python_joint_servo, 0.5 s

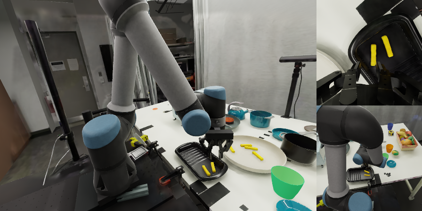R joints -213 -72 137 -155 -90 97, 406 -107 65, 0 0 -100, -76 65 0, 30. Camera 9 -432 478, 41 86 -30, 87 -47 -14
arm.servo_j([-3.724, -1.261, 2.390, -2.704, -1.566, 1.694])
arm.gripper.move(0.030)

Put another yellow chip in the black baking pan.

arm.servo_j([-3.537, -1.049, 1.996, -2.518, -1.571, 1.796])
